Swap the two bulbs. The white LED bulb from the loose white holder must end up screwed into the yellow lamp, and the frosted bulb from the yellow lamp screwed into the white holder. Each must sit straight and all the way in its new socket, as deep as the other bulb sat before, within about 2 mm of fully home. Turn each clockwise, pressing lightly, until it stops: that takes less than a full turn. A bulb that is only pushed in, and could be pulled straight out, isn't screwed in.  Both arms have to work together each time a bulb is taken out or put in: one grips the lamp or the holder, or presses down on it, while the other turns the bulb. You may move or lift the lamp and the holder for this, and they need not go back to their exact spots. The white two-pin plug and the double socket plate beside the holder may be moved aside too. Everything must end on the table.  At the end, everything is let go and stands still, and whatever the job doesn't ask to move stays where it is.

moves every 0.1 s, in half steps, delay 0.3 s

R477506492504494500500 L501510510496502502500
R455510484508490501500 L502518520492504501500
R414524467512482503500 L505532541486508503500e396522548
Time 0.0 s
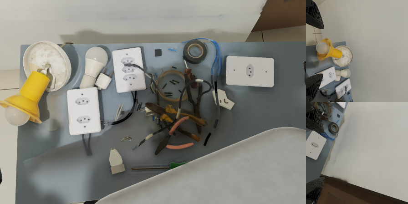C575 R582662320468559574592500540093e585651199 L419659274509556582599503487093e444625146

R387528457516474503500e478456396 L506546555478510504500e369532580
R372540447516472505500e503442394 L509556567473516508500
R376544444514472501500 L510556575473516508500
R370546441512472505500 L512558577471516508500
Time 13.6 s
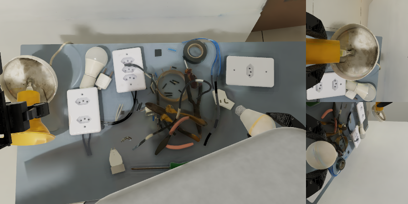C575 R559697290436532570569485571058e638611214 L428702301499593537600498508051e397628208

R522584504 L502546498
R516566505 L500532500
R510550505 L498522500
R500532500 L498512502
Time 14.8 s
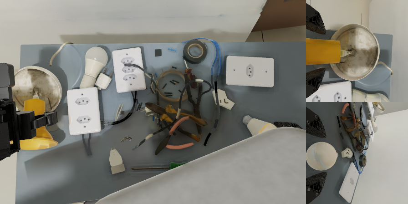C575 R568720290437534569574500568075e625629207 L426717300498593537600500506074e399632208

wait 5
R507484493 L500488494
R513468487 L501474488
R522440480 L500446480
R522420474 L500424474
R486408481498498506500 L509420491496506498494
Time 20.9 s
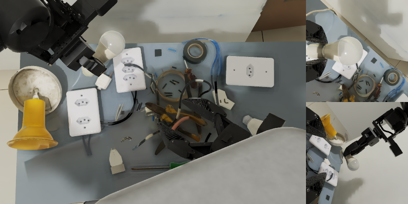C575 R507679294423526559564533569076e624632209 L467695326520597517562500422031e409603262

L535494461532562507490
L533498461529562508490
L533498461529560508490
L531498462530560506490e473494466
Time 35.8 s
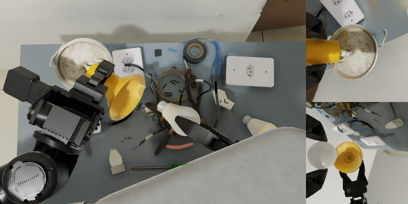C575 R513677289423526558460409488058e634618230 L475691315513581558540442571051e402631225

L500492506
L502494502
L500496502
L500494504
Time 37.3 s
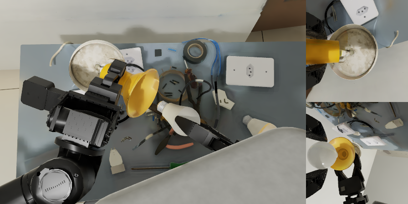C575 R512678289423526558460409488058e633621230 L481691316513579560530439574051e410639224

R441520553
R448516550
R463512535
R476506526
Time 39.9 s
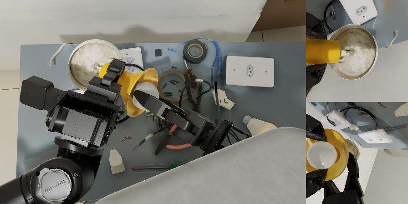C575 R493684305423526558461409489058e618637237 L480691316513579560530439573051e410639224

R502500500453516536490
R502498500453516536490
R502498502453516536490
R500498500453516536490
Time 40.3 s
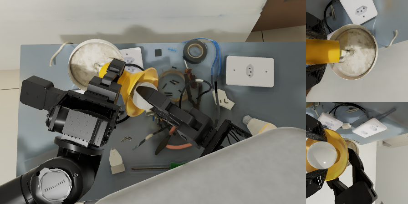C575 R493684305423526559478403514058e617638234 L480691316513579560530439573051e410639224

R502498502453516536490
R502498500453518536490
R500496500455518536490
R498496500455516538490
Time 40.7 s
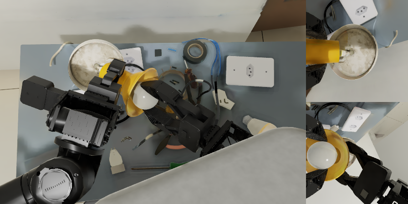C575 R493685305423526558506412548058e617639231 L480691316513579560530439573051e410639224

R498498502459514535490
R498498504464514529490e483514468
R496498504464514529490e481516468
R496498504464514529490
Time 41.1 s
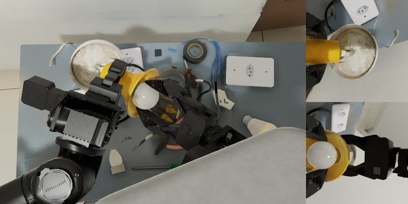C575 R493685305423526558533438571058e615641227 L481691316514579560530439573051e410639224

R498498502464512529490
R500498500464512529490
R500498500464512529490
R500498500464512529490
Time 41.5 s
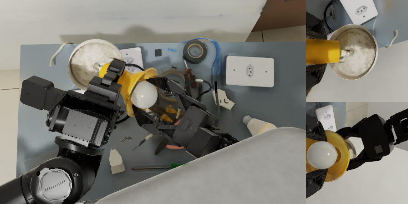C575 R492685305423525559551468580058e612643222 L480691316513579560530439573051e410639224

R500498500464512529490
R500498500464514529490
R500498500464514527490e475510464
R500498500464512527490e475510464
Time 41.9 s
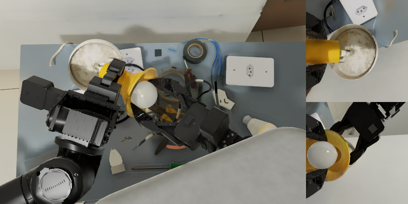C575 R492685306423525559562505579058e609645216 L480691316513579560530439573051e410639224

R500496500464512529490
R498498502464514529490
R496498502464514529490
R500500500500500500490
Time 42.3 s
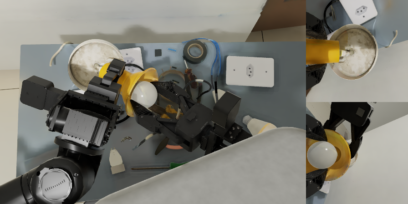C575 R492685306423526559564534569058e605647212 L480691316513579560530439573051e410639224

R500500500500500500490
R498500500494502505490
R500500498494502503490
R502500496
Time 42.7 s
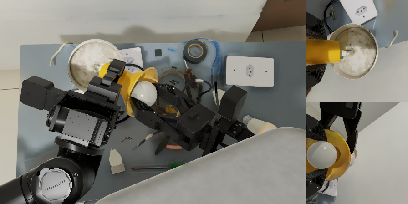C575 R492685306424525559563549560058e603648209 L480691316513579560530439574051e410639224

R502498496
hold
hold
hold
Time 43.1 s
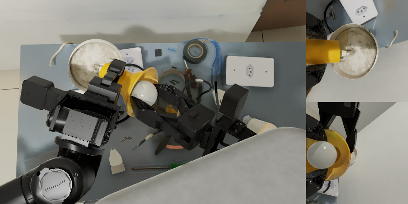C575 R492685306424526559562552558058e603647209 L480691316513579560530439573051e410639224

R502498494498500504490
R507498493496502506490
R507498493496502506490
R507496493494502505490 L494500502
R504494494 L492498505
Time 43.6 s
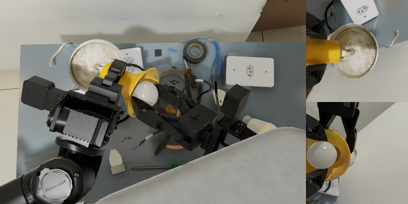C575 R493685306424526559562553557058e603647208 L481691316514579560530439573051e410639224

R500496496 L492498505
L489500507
L489500507
L489500507
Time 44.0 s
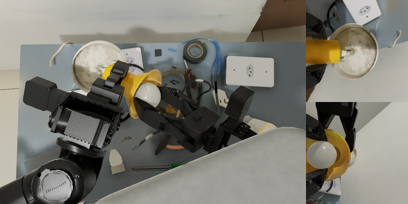C575 R494684305424526559562556555058e604647207 L482691315515579559530439573051e410639224

L489500507
L490500505
L490500505
R496498498500500500518 L489500507
R496498500500500500518 L489500507
R496500500500500500516 L490500505
R498502500500500500507 L496498502
R511498487
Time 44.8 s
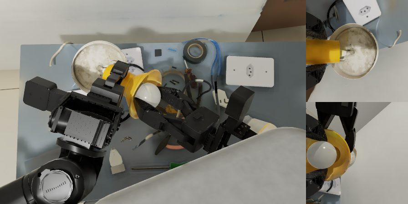C575 R494684305424526559562556555063e604647207 L482691315514579560530439574051e410639224

R526494476
R557490461502498496500 L484498503498510506490
R580488450504498494500 L463496505497520512490
R607500447509500485500 L422490518496534524490
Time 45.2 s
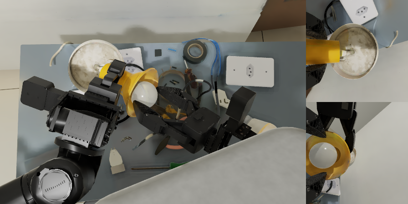C575 R496683303424525560562556555075e607644205 L480691316513579560530439574051e408637224

R619512447516500477500 L396488520495546532490
R626518450518498473500e560408449 L373484528497550538490
R630522450518498473500e548410450 L367486529497548540490e446416500
R634520453518500473500 L371496528495550538490e468438503
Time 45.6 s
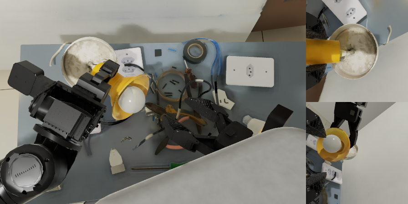C575 R516681295426526562566545559075e620631197 L470691317517583553556448565051e399627224

R634526451516498471500 L373508528495548536490
R633526449516498471500 L371524528495548538490
R634526451519500469500e500440452 L373538526493550538490
R624542456514500473500e484472453 L394554517493540532490
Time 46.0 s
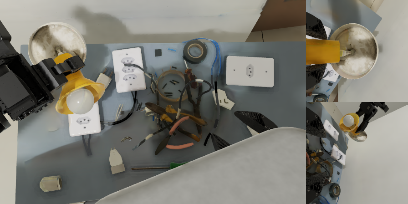C575 R541683286431529566572524565075e628614189 L447691320513589544587469538051e390613226

R619554468512502479500 L416560515494530524490
R593584486507500489500 L457574505495516512490
R574612498502500494500 L482582503498504506490
R548596506 L498572496e522540504
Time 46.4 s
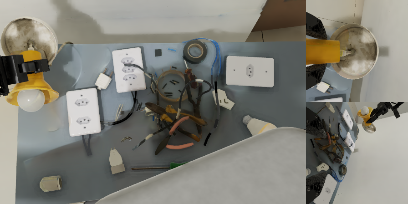C575 R563688279435532569573505568075e629607183 L427699324506592539599489511051e390610231

R534572507e465564511 L501560490e518536501
R514534505e478534502 L500534496
R506512504 L498520500
L496510500500498500526
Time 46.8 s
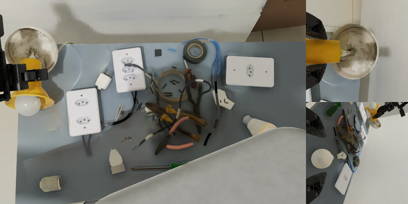C575 R577706278436533569573500568075e624619185 L424714325504593537600494505051e394615234

L496506498498498500526
L496504496498500500524
L498504496498500500512
L497506494
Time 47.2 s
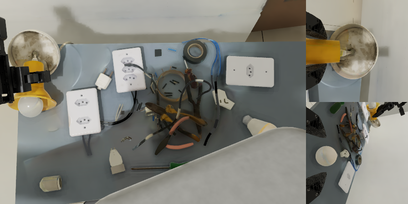C575 R577708278436533570574500568075e621622185 L424716325504593538600493506058e395617234

L497506494
L498504496
L498504496
L500504496
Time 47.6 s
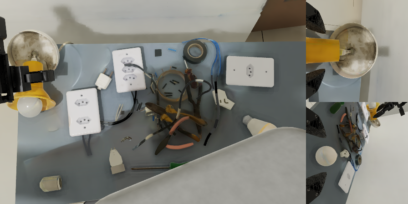C575 R577708278436533570574500568075e621622185 L424716325504593538600493506076e395617235

hold
hold
hold
hold
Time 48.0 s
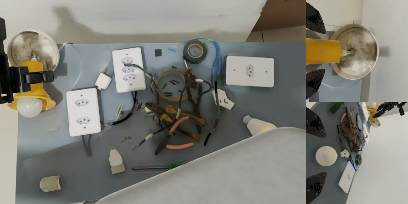C575 R577708278436533569574500568075e621622185 L424716325504593537600493506076e395617234

L499478492
L497456482
L497418468502506502500
L500396452502510502500
L507398434499532508494
L514414423495550514494
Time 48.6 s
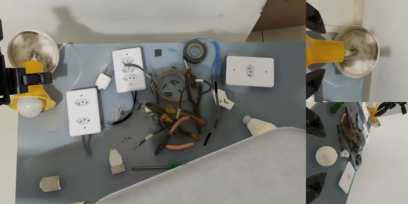C575 R577708278436533569574500568075e621622185 L424709320504593536600494506076e391612231

L523436418495560516492e480460472
L525452416495564516494
L528474408493566517493
L528488408495566518495
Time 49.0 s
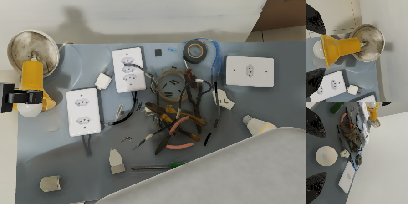C575 R577708278436533569574500568075e621622185 L426694307507595532598499481072e386603224

L530494406493566515493
L528496402491566517495
L530514406493566517493
L532530404493566515495
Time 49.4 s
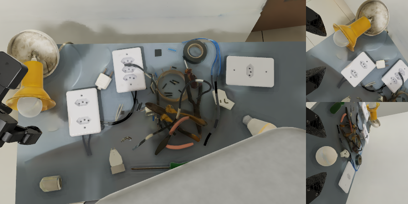C575 R577708278436533569574500568075e621622185 L431690286508597521575508434064e383598219

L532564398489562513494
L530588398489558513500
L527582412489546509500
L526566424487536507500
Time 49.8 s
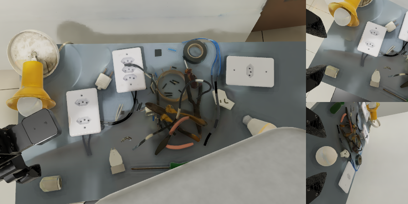C575 R577708278436533569574500568075e621622185 L435695270504599515537513408058e383598217

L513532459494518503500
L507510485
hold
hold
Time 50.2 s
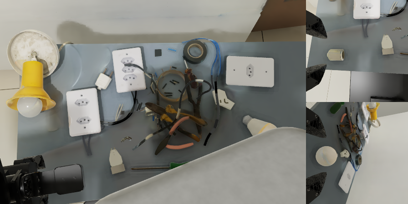C575 R577708278436533569574500568075e621622185 L439708257501600509513508401055e384602216

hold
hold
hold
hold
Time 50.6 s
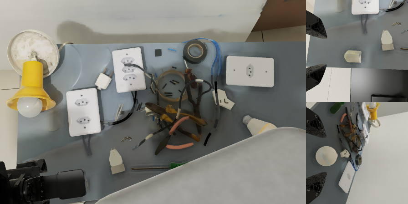C575 R577708278436533569574500568075e621622185 L439708257501600509513509401055e384602217

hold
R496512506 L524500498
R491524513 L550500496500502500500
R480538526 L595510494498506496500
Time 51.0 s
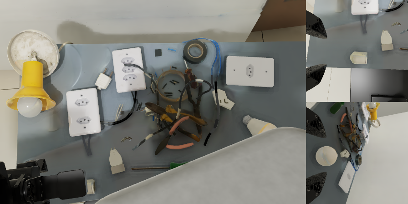C575 R577708278436533569574500568075e621622186 L439708257501600509512509401055e384603217

R475548534 L617518491498508496500
R473540536 L593550496500506496500
R475530534 L550578506
R475518530 L514578501
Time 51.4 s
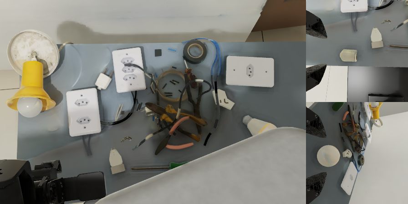C575 R574715282436534569573500568075e618628189 L454710255502600509510508401055e390613225

R478512524 L504560498
R484506519 L498538502
R491504513 L498526500
R496502506500500500460 L498512500498500502460
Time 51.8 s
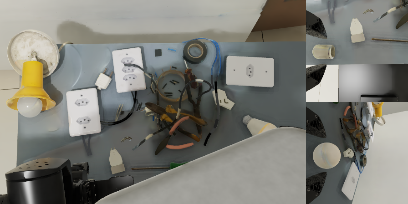C575 R570719287436533569573500568075e614634192 L460721257503599510509510401055e397623230

R498502502500500500460 L500506498498500502460
R500502500500500500460 L500502500500500500460
R500500500500500500460 L500502500500500500470
R500500500500500500460 L500500500500500500470
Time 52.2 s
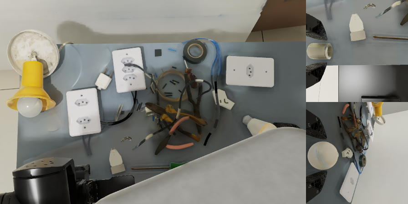C575 R568720289436533569573500568059e613636194 L460726257502600509509509401031e398624230

R500500500500500500460 L498502500500500500470
hold
hold
hold
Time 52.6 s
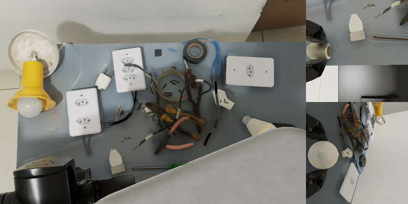C575 R568720290436533569573500568059e614635194 L460726257502600509509509401031e398624230

hold
R500476500 L500490500
R500454500 L500478500
R490418503511496493490 L502454502
R474400504519492486490 L502436504
R446404504532484475490 L509426517504504496490
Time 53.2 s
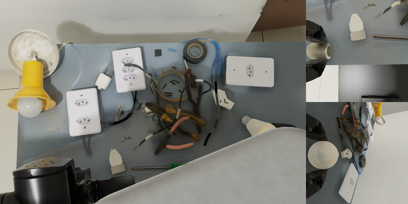C575 R568718289436534569573500568059e615633192 L460725257502600509509509401031e398624231

R429418504543478465490 L512422529506508495490
R423426508547476462490e488496475 L516428547511514491490
R425430512549478460490e480502476 L521434562515518489490
R429444512549480462490 L523442564515520489490
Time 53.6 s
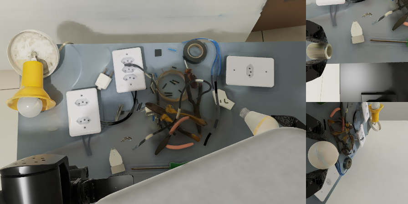C575 R558699290434531569563472573059e621624187 L461711258504599509506509401031e395618233

R429456508549478462490 L525444566515522487490
R429466506549476462490 L524450570515522487490
R425468506549476462490 L522454570515522487490
R427470506549478462490 L524468576517522487490
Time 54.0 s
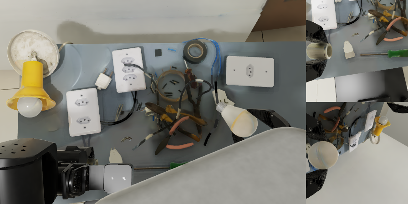C575 R544690291432528567536432564059e618625184 L467699270516597518494519402031e391606238

R425468504549476462490 L524478578517522487490
R425468504549476462490 L524490580517524485490
R425468504549476462490 L525494584517526485490
R424468502549476462490 L521500584517524485490
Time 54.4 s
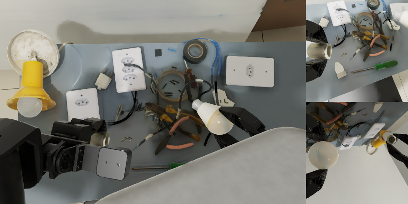C575 R531686291428526565506410543059e615628185 L473692283528593524481530406031e389597238

R425470504549476464490 L525498586517524485490e507512511
R427478512538480471490 L524498578515522485490e511516517
R428486520530486476490 L522498574515520487490
R442492523517492489490 L514500555511514491490
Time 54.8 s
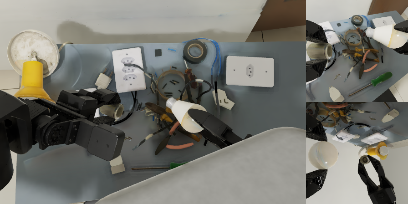C575 R517682292425526561473404507059e612633188 L480690299544585529469544416031e389595238

R458498523506496498490 L509500539506510495490
R481504514 L505500518504504498490
R492500503 L501498510
hold
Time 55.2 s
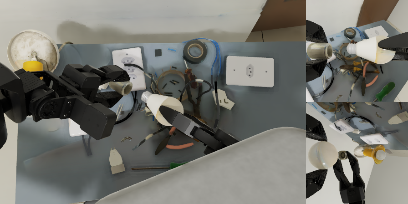C575 R505680296424526559460409488059e608639193 L485689311555578529462554425031e391597242

hold
hold
hold
hold
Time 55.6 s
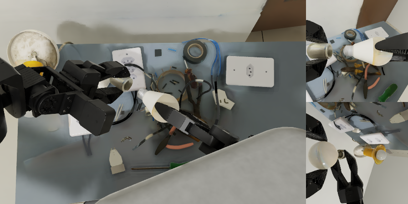C575 R503680297423526559460409487059e606641195 L485689313555578530462556426031e391597243

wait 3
R496502506
R491502511498502498490
R484502519
R476502520
R476504520
R478506518
R481506516
